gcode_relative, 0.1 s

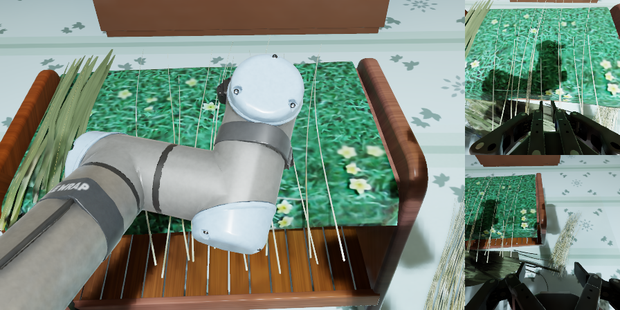R 378 -293 244, 48 1 -88, 0 -100 -1, 88. L 496 41 120, 45 11 -88, 13 -99 -5, 18. Camera -15 8 662, 71 7 -70, 6 -100 -5

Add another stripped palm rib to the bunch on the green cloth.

T2 G91 G1 X-12.1 Y1.5 Z-4.0 A-0.2 B-1.1 C0.2 S17.5
